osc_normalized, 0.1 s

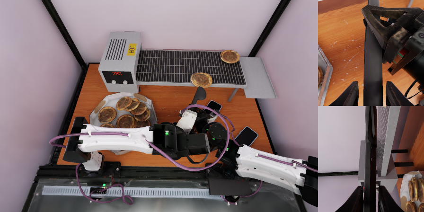R 228 -122 227, 92 38 -3, -5 3 -100, 14. L 121 -82 245, 68 -27 -68, -38 -93 -1, 28. Camera -147 1 851, 52 2 -85, 2 -100 -2

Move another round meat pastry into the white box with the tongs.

[0.000, 0.000, 0.000, 0.000, 0.000, 0.000, 0.82, 0.000, 0.000, 0.000, 0.000, 0.000, 0.000, 0.61]
